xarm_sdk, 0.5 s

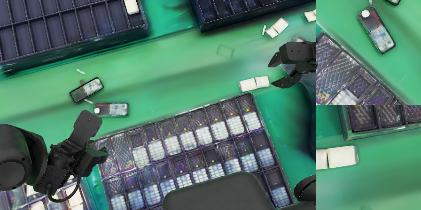R 361 -378 106, 7 27 -96, 98 -18 3, 51. L 279 197 166, 20 -14 -97, -73 -68 -5, 24. Camera 152 59 1030, 22 -6 -97, -27 -96 0
right.set_servo_cartesian([360.8, -377.7, 106.2, 178.4, -16.5, 80.3])
right.set_gripper_position(402)
left.set_servo_cartesian([279.1, 196.5, 165.5, -176.8, -13.8, -48.1])
left.set_gripper_position(188)

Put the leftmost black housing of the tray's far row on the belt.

right.set_servo_cartesian([372.1, -362.0, 72.6, 180.2, 0.1, 87.3])
right.set_gripper_position(396)
left.set_servo_cartesian([261.5, 101.5, 94.5, -180.0, -0.1, -52.2])
left.set_gripper_position(175)
